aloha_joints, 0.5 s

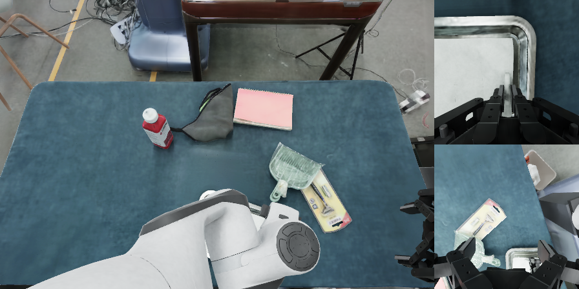R joints -15 -42 -9 -155 -6 114 50, 297 -384 299, -1 0 -100, -91 41 1, 85. L joints -20 22 -33 -137 25 154 -97, 279 -163 49, -1 -1 -100, -36 -93 2, 9. Camera 290 -35 758, 39 -1 -92, -2 -100 0
[-0.345, 0.384, -0.573, -2.389, 0.441, 2.686, -1.700, 0.11, -0.261, -0.725, -0.150, -2.714, -0.113, 1.990, 0.879, 1.00]

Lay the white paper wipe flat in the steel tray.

[-0.395, 0.431, -0.531, -2.339, 0.487, 2.673, -1.755, 0.00, -0.261, -0.725, -0.150, -2.714, -0.113, 1.990, 0.879, 1.00]
